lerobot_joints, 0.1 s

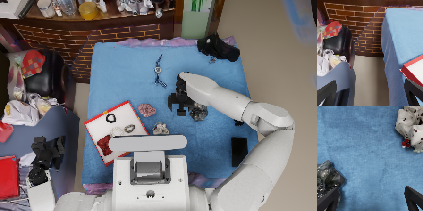R joints -63 -42 87 90 14 36 80, 525 -144 96, -25 4 -97, 12 99 1, 85. L joints -38 12 34 -121 20 23 22, 382 482 160, 93 0 -37, 0 -100 0, 89. Camera -35 -30 1343, 43 0 -90, -5 -100 -2
{"right_j1.pos": -63.4, "right_j2.pos": -42.0, "right_j3.pos": 87.3, "right_j4.pos": 89.7, "right_j5.pos": 13.7, "right_j6.pos": 36.0, "right_j7.pos": 80.5, "right_grip.pos": 95, "left_j1.pos": -37.6, "left_j2.pos": 12.1, "left_j3.pos": 34.0, "left_j4.pos": -121.2, "left_j5.pos": 20.3, "left_j6.pos": 23.4, "left_j7.pos": 22.4, "left_grip.pos": 99}

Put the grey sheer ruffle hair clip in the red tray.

{"right_j1.pos": -64.1, "right_j2.pos": -44.6, "right_j3.pos": 87.5, "right_j4.pos": 88.5, "right_j5.pos": 14.8, "right_j6.pos": 43.7, "right_j7.pos": 79.8, "right_grip.pos": 96, "left_j1.pos": -37.6, "left_j2.pos": 12.1, "left_j3.pos": 34.0, "left_j4.pos": -121.2, "left_j5.pos": 20.3, "left_j6.pos": 23.4, "left_j7.pos": 22.4, "left_grip.pos": 99}
